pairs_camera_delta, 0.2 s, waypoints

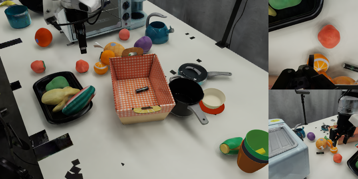R -195 -163 836, -5 68 74, -29 -71 64, 70. Camera 585, 0 -72 -69

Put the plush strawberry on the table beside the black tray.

position x=-9 y=+4 z=-4 rotation rx=-0.5 ry=-1.9 rz=+1.3 grip=-1
